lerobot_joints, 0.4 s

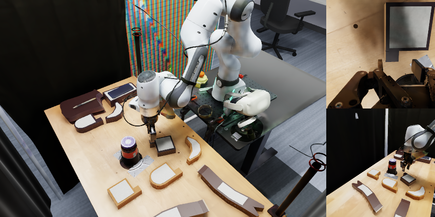R joints 29 22 -18 -126 14 147 16, 545 93 75, -1 1 -100, 30 95 1, 54. Camera 882 754 940, -38 -63 -68, -85 52 0
{"j1.pos": 28.5, "j2.pos": 21.6, "j3.pos": -18.5, "j4.pos": -126.2, "j5.pos": 14.3, "j6.pos": 146.8, "j7.pos": 16.4, "grip.pos": 62}

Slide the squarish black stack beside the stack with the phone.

{"j1.pos": 28.5, "j2.pos": 22.8, "j3.pos": -18.7, "j4.pos": -125.3, "j5.pos": 13.5, "j6.pos": 146.6, "j7.pos": 15.4, "grip.pos": 62}
